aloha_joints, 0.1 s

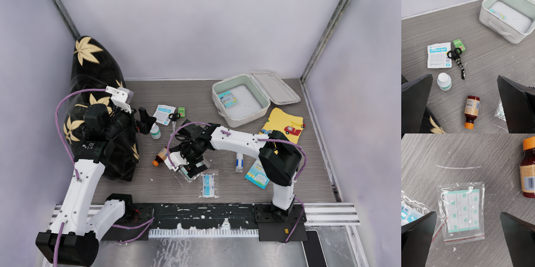R joints 56 107 79 -43 -28 -70, 185 63 86, -23 51 -83, 78 61 15, 89. L joints -5 51 52 -20 23 2, 299 215 292, 84 -47 -29, -46 -88 10, 90. Camera -178 -10 947, 51 2 -86, 0 -100 -2
[-0.083, 0.884, 0.906, -0.344, 0.410, 0.028, 1.00, 0.975, 1.864, 1.372, -0.742, -0.493, -1.215, 0.99]

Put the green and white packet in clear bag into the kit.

[-0.083, 0.884, 0.906, -0.344, 0.410, 0.028, 1.00, 0.977, 1.908, 1.384, -0.745, -0.489, -1.214, 1.00]
